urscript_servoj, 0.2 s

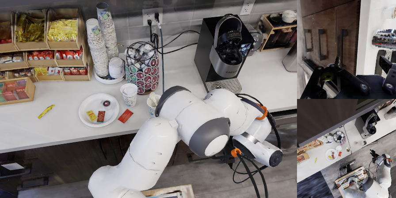R joints -49 35 -23 -115 80 121 -47, 329 -509 49, 70 13 -70, 70 6 71, 84. Camera -147 -64 1078, 58 -6 -81, -12 -99 -1
servoj([-0.8513, 0.6120, -0.4041, -2.0111, 1.3950, 2.1183, -0.8131])
rq_move(1)

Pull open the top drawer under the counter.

servoj([-0.8967, 0.7105, -0.4105, -1.9254, 1.4874, 2.1399, -0.8537])
